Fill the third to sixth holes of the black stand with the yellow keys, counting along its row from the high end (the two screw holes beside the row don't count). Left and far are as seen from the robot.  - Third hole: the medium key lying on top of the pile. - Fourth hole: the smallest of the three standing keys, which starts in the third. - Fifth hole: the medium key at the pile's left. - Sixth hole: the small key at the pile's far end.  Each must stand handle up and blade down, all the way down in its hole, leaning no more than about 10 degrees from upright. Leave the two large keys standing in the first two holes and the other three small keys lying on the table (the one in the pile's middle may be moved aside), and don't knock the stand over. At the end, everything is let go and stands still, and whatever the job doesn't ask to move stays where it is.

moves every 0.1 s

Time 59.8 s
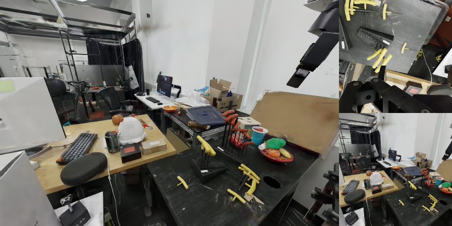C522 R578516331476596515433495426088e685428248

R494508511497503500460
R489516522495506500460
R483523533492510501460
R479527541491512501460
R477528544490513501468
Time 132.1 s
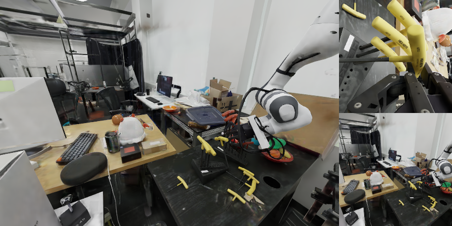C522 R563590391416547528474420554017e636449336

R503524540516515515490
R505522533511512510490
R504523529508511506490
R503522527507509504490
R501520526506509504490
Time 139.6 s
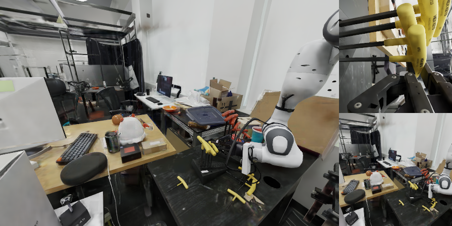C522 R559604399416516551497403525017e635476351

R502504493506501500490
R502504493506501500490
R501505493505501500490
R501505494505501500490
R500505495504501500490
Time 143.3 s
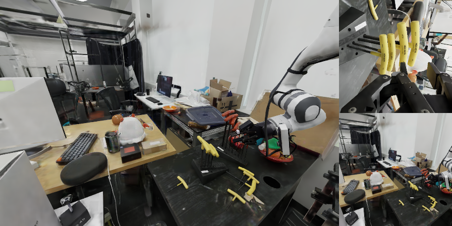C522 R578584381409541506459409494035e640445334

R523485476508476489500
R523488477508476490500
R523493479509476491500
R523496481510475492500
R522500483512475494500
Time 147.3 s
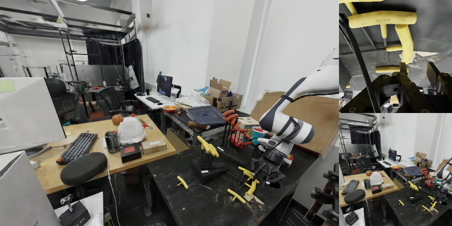C522 R605632357445575462557501418035e666473352

R496502510
R496502510e510506501
R497502508e510506500
R499502505
R501502502
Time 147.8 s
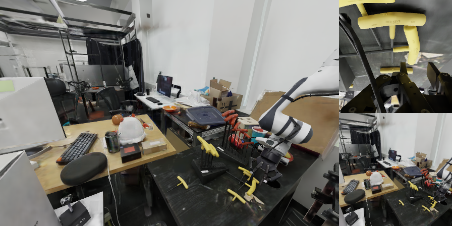C522 R604632360445575464558503418035e668474352

hold
hold
hold
hold
hold
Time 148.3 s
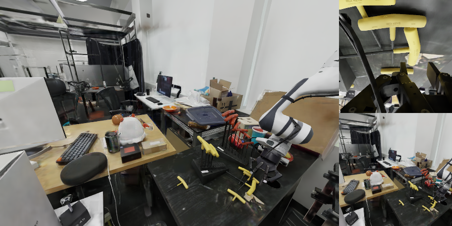C522 R604633360444575464557503418035e669475352

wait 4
R497506496500499500500
R494512493499497500500
R494513492499497500500
R492516493e509521504
R493516495e513522503
R494513497
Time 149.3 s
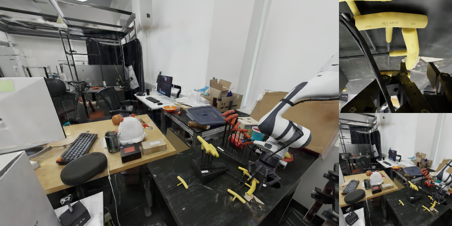C522 R602637357447575461561502420035e669479353

R494511499
R494509499
R494508500e516517500
R493507499e517517500
R492507499
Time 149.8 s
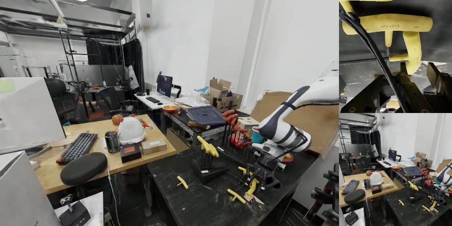C522 R600639356447575461561502421035e672484353

R494507498
R496506499
R496504500
R497502501
R498501502e507506499
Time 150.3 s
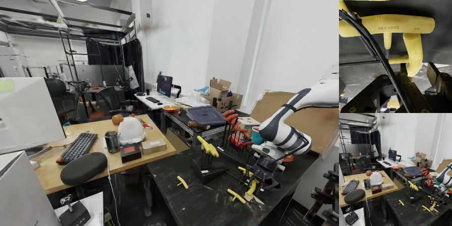C522 R600641355446575461560502420035e674486354

R498501502
R498501501
hold
hold
hold
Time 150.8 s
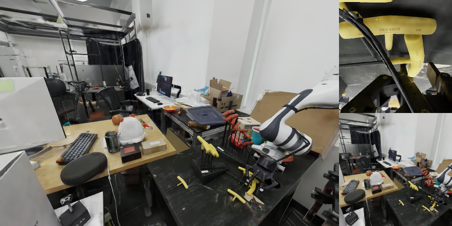C522 R599641356445574462559502420035e675487353

hold
hold
hold
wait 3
R501500500500499499465
R501500500500499499465
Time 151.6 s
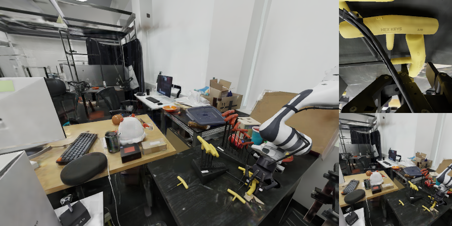C522 R599641356445574462559502420028e675488353

R501500500500499499467
R501500500500499499477
R501500500500499499483
R501500499500499499483
R501500499500499500483
hold
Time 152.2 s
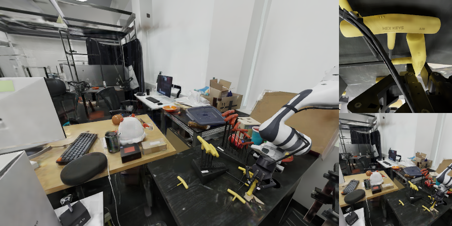C522 R599641356445574462560503420017e675487353

R502500500
R503500500
R502500499
R503488498
R504477497
R503469497499502497490
R501463497498505495490
R497463499496511490490e489458492
R493467501495515486490
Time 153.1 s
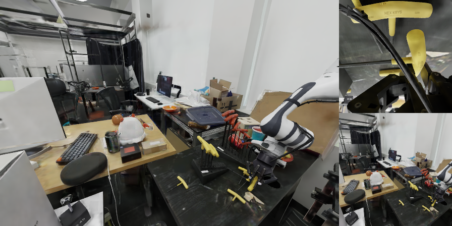C522 R599635357447576462557499418017e674481352

R491472502495517483490
R490476503495518482490
R490477504495519481490
R494479504495520481490
R497478505494520481490
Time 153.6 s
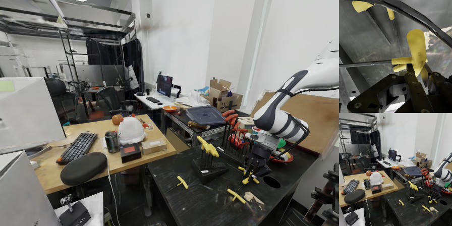C522 R594627360458585468533481407017e659468350

R499477506494521481490
R499476507493522482490
R499474506492522484490
R498471504491522486490
R498470505490523487490
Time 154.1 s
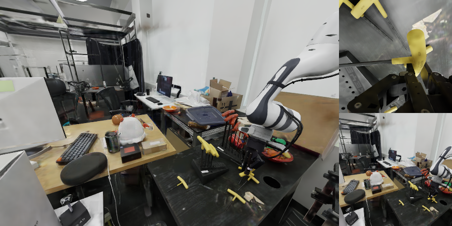C522 R592620364469590471503470405017e644458344

R498468506490524488490
R497467507489524490490
R496466507489525492490
R496466507488525493490
R496466506488526495490
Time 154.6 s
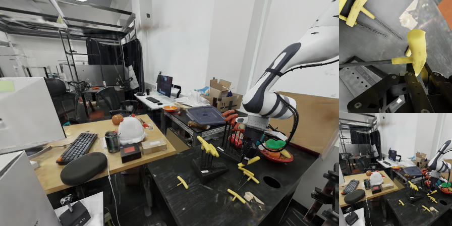C522 R590610367472591469475462411017e638450337

R496466506487526497490
R496467505488526499490
R496467505488526500490
R495469505488527502490
R495469505488527503490
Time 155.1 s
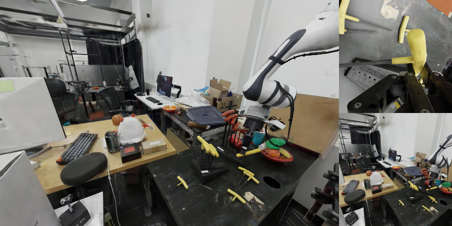C522 R587598370464587467445451432017e639444332

R496471505488527505490
R496472505489527506490
R496474505489526507490
R495476504489526508490
R494478502490526509490
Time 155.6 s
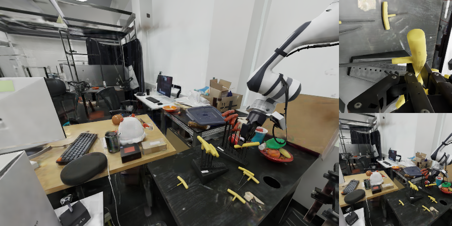C522 R585589375449581470431441458017e643440330

R493480502490526510490
R493483502491526510490
R493484503491526510490
R493487505492526511490
R493489506492526511490
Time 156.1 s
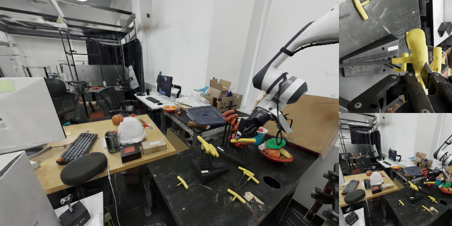C522 R581585378432571482430430488017e647439330

R494493507493525512490
R494496509494524512490
R494500510495524513490
R493505512495524514490
R492510513496524514490
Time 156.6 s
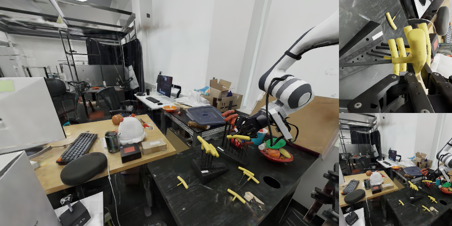C522 R578583383420560500440421514017e650441331

R492513515496524515490
R491516517497524515490
R491518520497524515490
R491521523498524515490
R491523526498524516490
